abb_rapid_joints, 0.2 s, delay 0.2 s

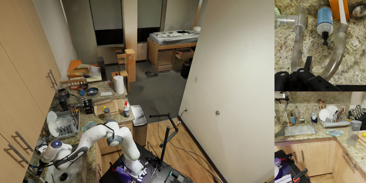R joints 76 7 -23 -111 2 158 1, 436 595 490, 40 50 -77, -78 63 0, 89. Camera -483 492 1614, 50 -63 -59, -79 -62 0
MoveAbsJ [76.4,7.0,-23.1,-111.2,1.8,157.9,0.8], vmax, fine, tool0;
g_MoveTo 88.6;

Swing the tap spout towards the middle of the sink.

MoveAbsJ [71.3,17.9,-19.1,-105.0,10.5,162.2,-5.7], vmax, fine, tool0;
